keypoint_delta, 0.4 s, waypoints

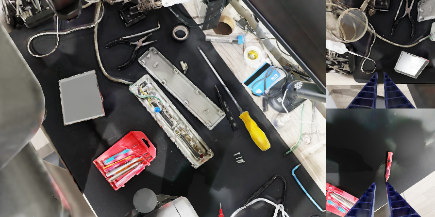R -18 894 -36, 2 100 0, -16 0 -99, 23. L -217 797 421, 0 100 0, 57 0 -82, 15. Camera 951, 0 97 25, 100 0 0

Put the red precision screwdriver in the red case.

R508502485504500505497500497 L500500500497500504502500497
